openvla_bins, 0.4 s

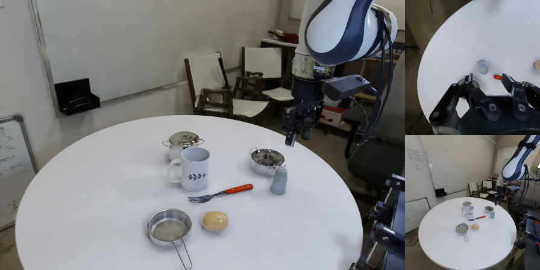R 242 14 696, -3 90 43, -79 24 -57, 65. Camera 489, 5 -89 -46

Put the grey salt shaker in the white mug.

123 144 138 131 127 130 188
